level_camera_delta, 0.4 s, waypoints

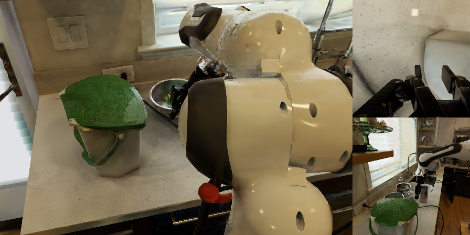R 12 590 703, -49 87 -11, -82 -50 -27, 30. Camera 770, 1 64 76, 100 -1 0

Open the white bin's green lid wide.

R483506560496493527479
